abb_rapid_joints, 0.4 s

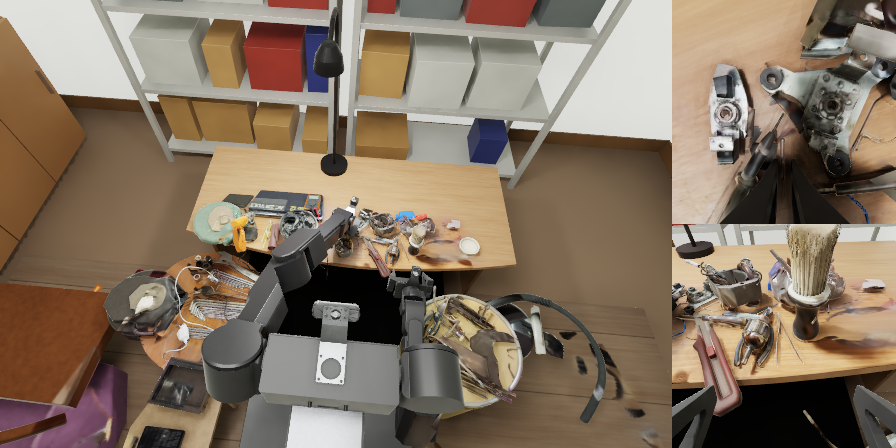R joints 5 4 -2 -105 -6 -1 32, 436 -230 78, 92 0 -39, -1 -100 -3, 99. L joints 62 9 -73 19 63 9 -48, 641 -6 18, 35 -11 -93, -33 -94 -1, 9. Camera -190 -6 1283, 56 3 -83, 9 -100 2
T_ROB_R: MoveAbsJ [5.4,4.4,-1.5,-104.6,-5.9,-0.6,32.0], vmax, fine, tool0;
T_ROB_R: g_MoveTo 98.9;
T_ROB_L: MoveAbsJ [61.7,8.7,-73.0,18.9,63.4,9.1,-48.4], vmax, fine, tool0;
T_ROB_L: g_MoveTo 9.4;

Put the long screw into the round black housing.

T_ROB_L: MoveAbsJ [61.7,9.5,-73.0,17.1,63.4,8.8,-48.0], vmax, fine, tool0;
T_ROB_L: g_MoveTo 8.6;
